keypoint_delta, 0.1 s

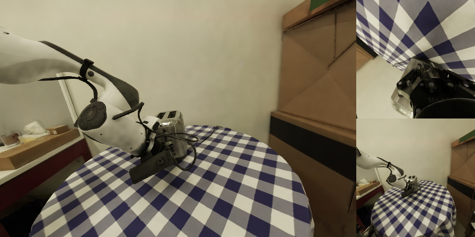R -86 286 469, 30 73 61, -92 38 -1, 25. Camera 336, -4 27 96, 99 14 0

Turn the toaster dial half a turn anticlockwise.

R503501501515493499482506499
